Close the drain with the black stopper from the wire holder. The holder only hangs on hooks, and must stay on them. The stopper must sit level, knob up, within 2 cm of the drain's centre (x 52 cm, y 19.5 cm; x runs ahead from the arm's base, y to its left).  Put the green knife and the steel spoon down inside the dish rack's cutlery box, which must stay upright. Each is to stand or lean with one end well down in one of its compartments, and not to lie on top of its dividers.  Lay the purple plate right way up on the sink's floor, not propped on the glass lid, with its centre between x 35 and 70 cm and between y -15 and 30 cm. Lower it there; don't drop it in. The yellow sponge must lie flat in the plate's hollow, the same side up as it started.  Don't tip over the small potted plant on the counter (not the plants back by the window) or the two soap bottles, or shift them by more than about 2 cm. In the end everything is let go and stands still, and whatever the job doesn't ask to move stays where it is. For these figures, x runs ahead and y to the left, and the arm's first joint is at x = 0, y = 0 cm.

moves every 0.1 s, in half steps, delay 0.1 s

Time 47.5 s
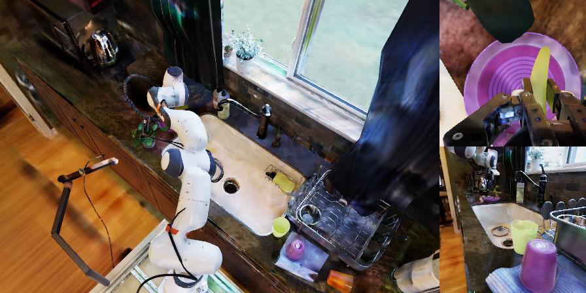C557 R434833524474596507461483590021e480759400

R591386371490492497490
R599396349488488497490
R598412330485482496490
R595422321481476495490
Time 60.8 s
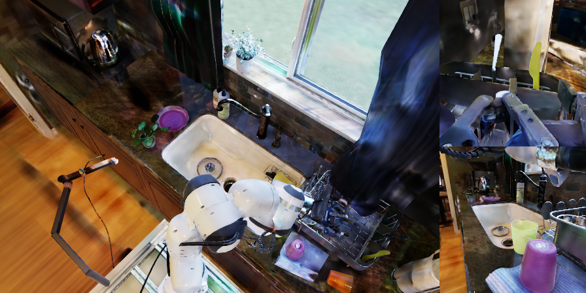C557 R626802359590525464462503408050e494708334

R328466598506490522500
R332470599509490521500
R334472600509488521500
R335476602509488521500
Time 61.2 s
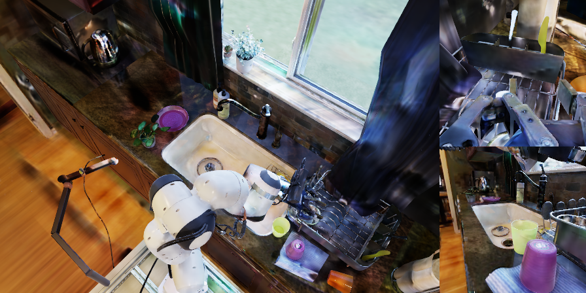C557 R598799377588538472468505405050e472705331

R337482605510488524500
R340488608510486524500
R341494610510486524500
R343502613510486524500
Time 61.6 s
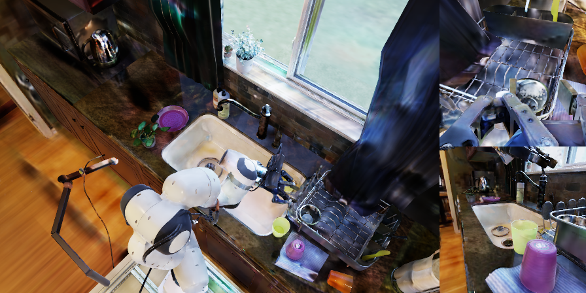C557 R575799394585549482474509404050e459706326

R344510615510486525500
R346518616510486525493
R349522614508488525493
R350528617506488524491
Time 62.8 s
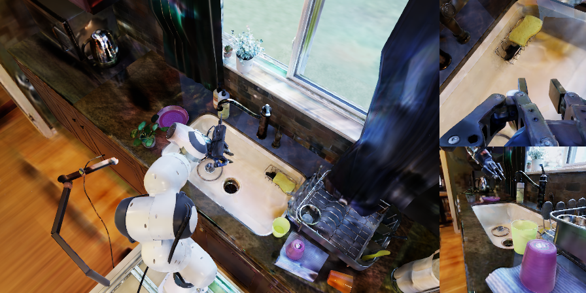C557 R513812443566574513495522403028e465705331

R345564649509472544495
R345566651508466548500
R346566653508460548500
R351564652507454550500
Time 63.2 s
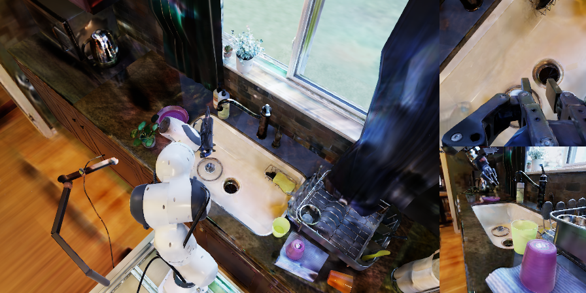C557 R489821464544585530508530405023e475707344

R357562654507446550500
R366558648507442550500
R376556644508440548500
R386554637508440548500
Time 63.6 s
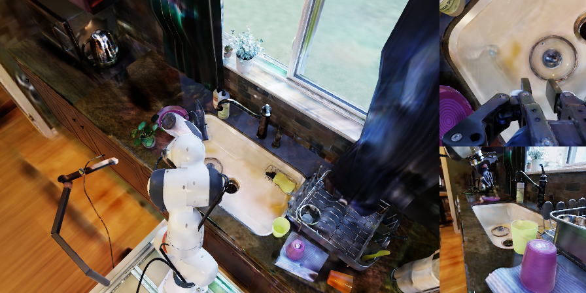C557 R472827479518589542525537411023e484712356

R393552633508440548500
R407544622506446545500
R416540612507452543500
R434530592505464536500
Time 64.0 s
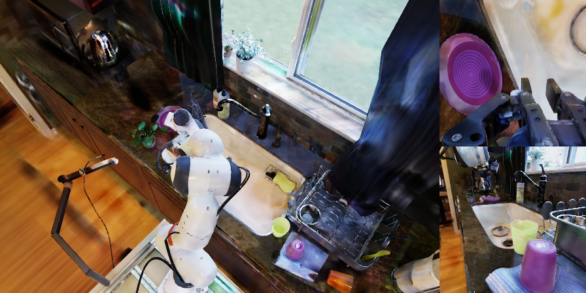C557 R458833494487588546541547422023e499723370

R447524575504472530500
R464516555502482521500
R475510539502488515500
R484506527499494510500
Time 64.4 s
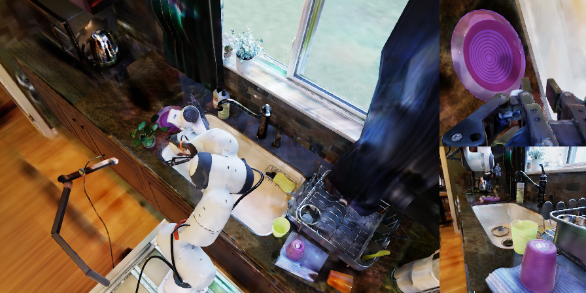C557 R453836500476585546544552427023e507731376

R489504518500496506500
R492502514498496506500
R494504513
R495506511
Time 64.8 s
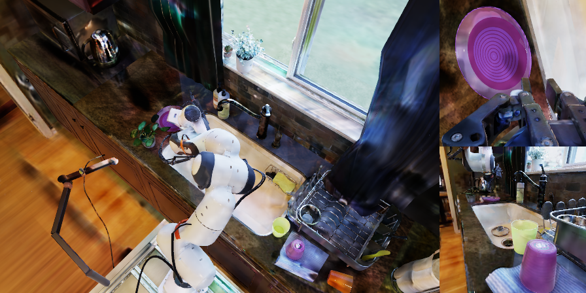C557 R452835502474585546544553427023e508733377

R498508508
R499508502
R500504500
hold
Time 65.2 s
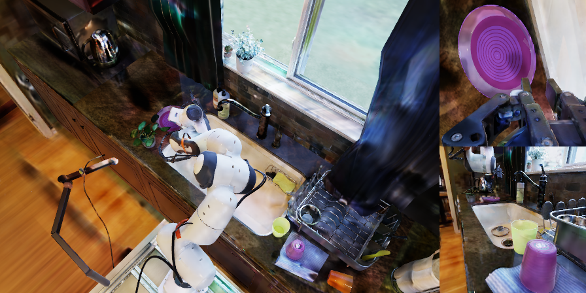C557 R452836503472584546543554428023e509735378

R501498496
R503498497
R503498497
R505500497
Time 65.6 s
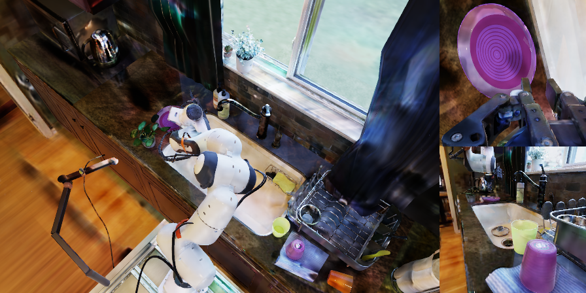C557 R452836503472585545544553427023e509735378

R505498497
R503498497
R503498497
hold
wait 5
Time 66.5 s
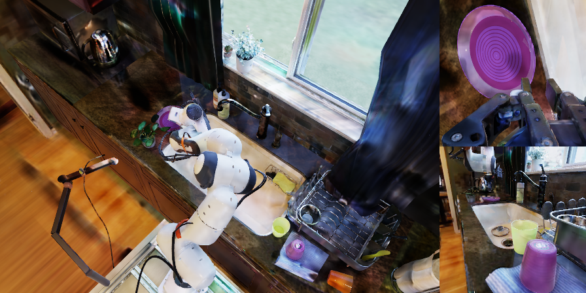C557 R452836503472585545544553427023e509735378

R499502496
R499502496
hold
hold
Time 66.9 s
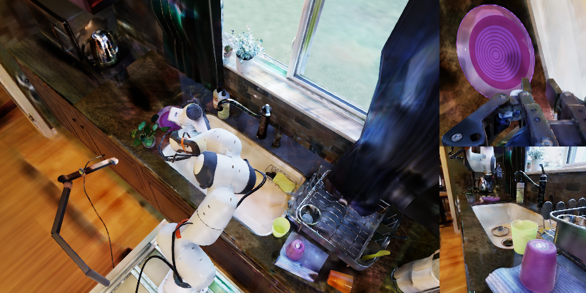C557 R452836502472585545544553427023e509735378

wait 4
R496516507
R494530513
R489558524
R482582536
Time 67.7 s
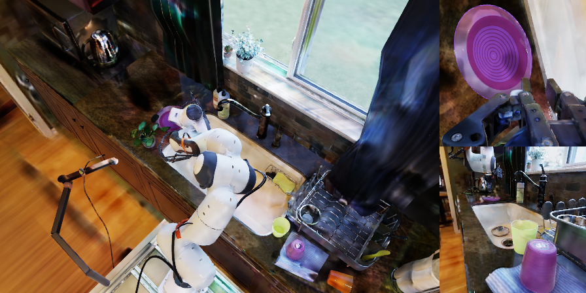C557 R453838502473586544544551426023e509736379

R472590550
R465592559505500504500
R468578558505500504500
R473564555505500504500
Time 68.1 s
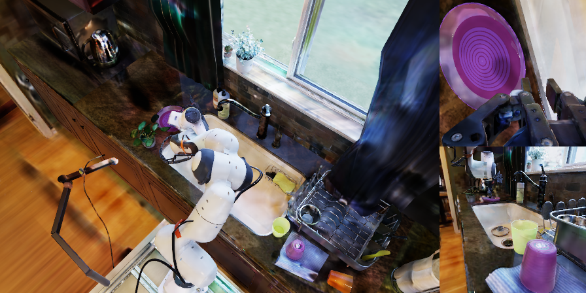C557 R451849505474586543544550425023e507741384

R479548548506500502500
R482540543508500502500
R487530534506498502500
R486524527506498502500
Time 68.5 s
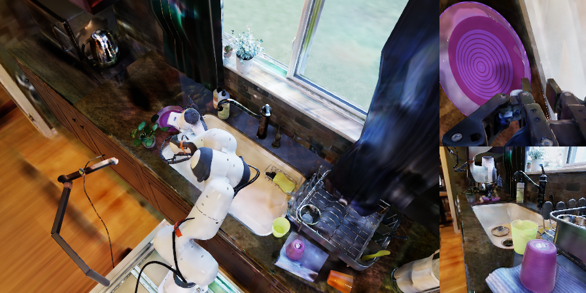C557 R449853508474586543543551425023e505745388

R489520524506498502500
R488518520506498502500
R488518520
R487520517
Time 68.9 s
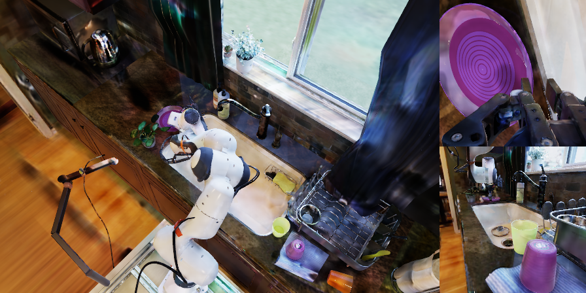C557 R449854509473586544543552426023e505747389

R489518516
R492516512
R496508507
R501500504
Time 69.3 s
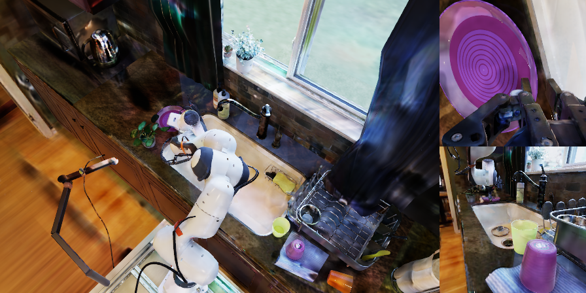C557 R447857511472585545543553427023e505749391

R502496501
R502494499
R503496497
R502496494
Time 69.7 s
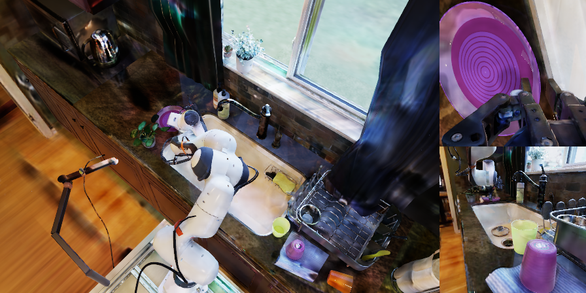C557 R448856512472584546543553427023e505750391

R502496494
R502496494
R502496494
R502496494
R502496494
R502498494
R500500494
R500500494
R502502494
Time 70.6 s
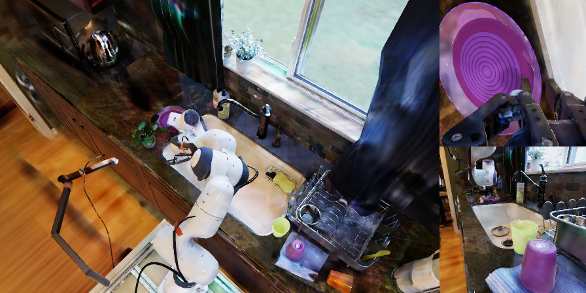C557 R447856512472585546543553427023e505750391

R501502496
hold
hold
hold
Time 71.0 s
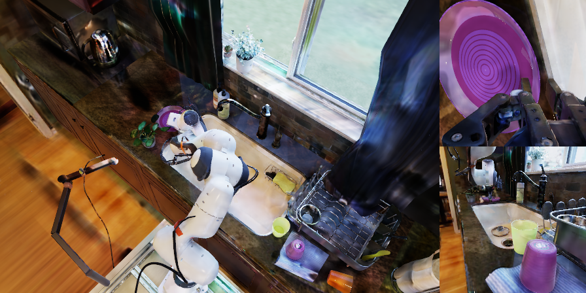C557 R447856511472585545543553427023e505749391

hold
R504500501501500498476
R502500501501500498476
R502500501501500498479
R500500500500500500489
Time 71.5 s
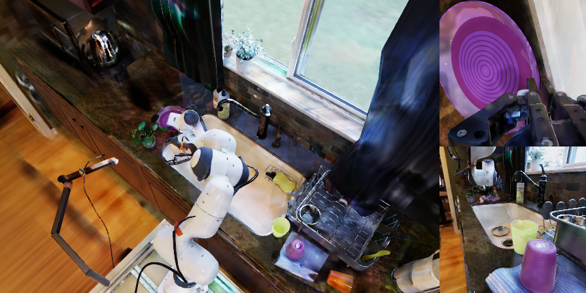C557 R448856511473585546543553427003e505749391

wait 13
R504480499
R509460496
R522434481500510500497
R537418464498520499497
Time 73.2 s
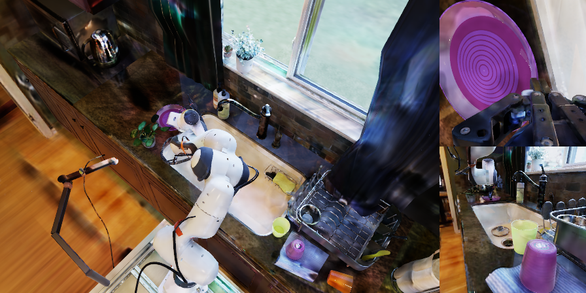C557 R448852512473584547542554427003e505746389

R550432439496536499497
R555450420497548497497
R558468408499558498497
R559474404501562498497
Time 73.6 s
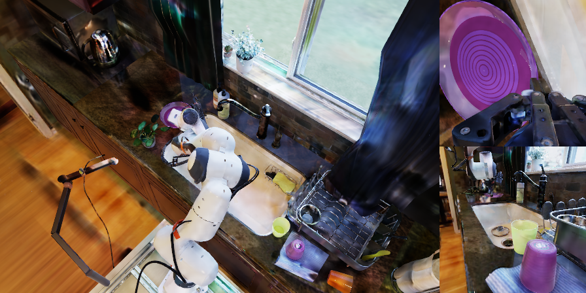C557 R455845504483585550526553419003e500735382

R557472406501564498497
R554466409502564499497
R551464410502564499497
R549466410504562501497
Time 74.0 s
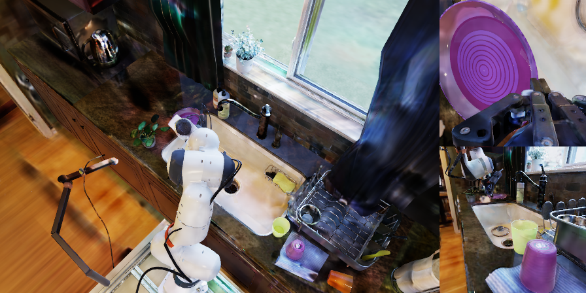C557 R466843491503585552495552415003e487722373

R548470409502562501497
R552478408500562500497
R553482411501564498497
R555486413499562498497
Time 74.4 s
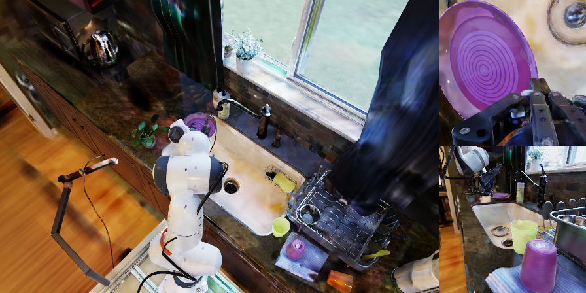C557 R474840479519585549467552421003e480715364

R556492418499562496497
R556496422499562496497
R557504426499562498497
R558510431499562498497
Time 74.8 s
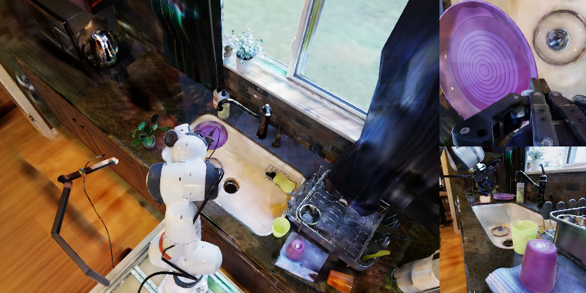C557 R483840468534585541444553436003e478711357

R561518436498562499497
R560522440498562499497
R561530444496562499497
R562536448496562499497
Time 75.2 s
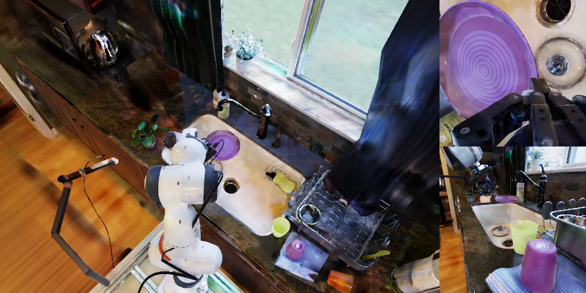C557 R493842460544584530428553455003e478711355

R563544457496562501497
R564556464496562501497
R567566468496562501497
R566572477496562501497
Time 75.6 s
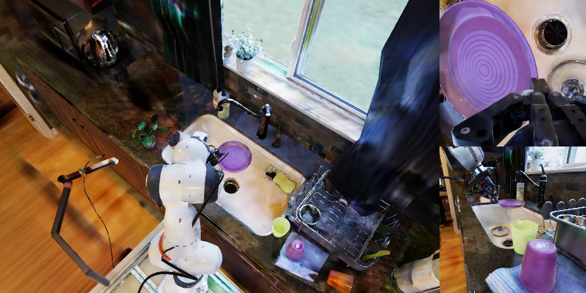C557 R505848451552584512417554484003e479712359

R569574482496562501497
R570576486495562503497
R572578486493564502497
R572578486493564502497
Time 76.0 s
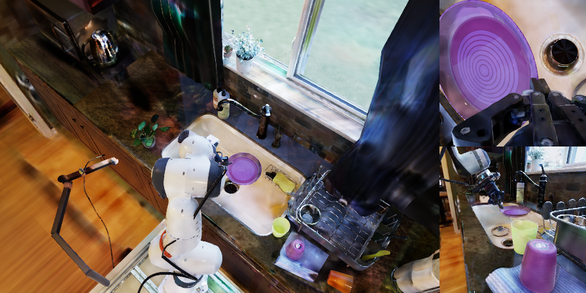C557 R517856446553585495416553512003e482716366

R572580486493562502497
R570584486495562503497
R571598482495562503497
R574612481495562503497
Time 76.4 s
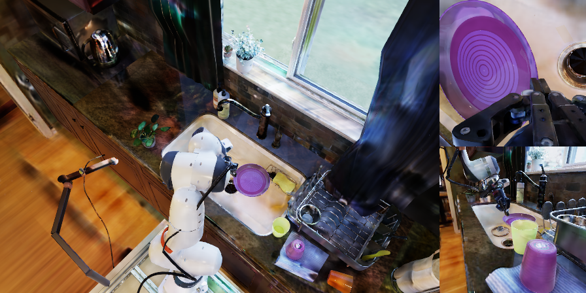C557 R529866442548585479424552539003e488724375

R569642482493556502497
R565668482493550502497
R552684485493540502497
R540690490495530505497
